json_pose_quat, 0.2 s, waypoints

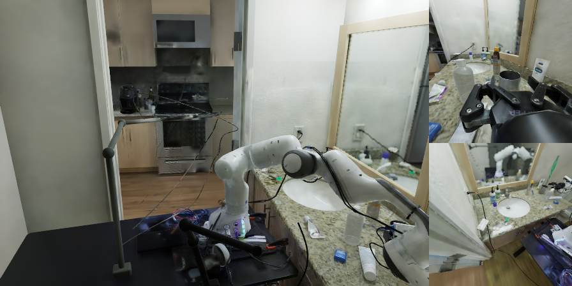R 501 -433 124, 59 81 -6, 81 -59 1, 89. Camera -408 -1120 744, 25 92 -30, 97 -26 0
{"arm": {"position": [0.501, -0.433, 0.124], "rotation": [0.309, -0.647, -0.331, -0.614], "gripper": 0.089}}

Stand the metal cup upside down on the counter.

{"arm": {"position": [0.505, -0.433, 0.121], "rotation": [0.307, -0.649, -0.326, -0.615], "gripper": 0.088}}
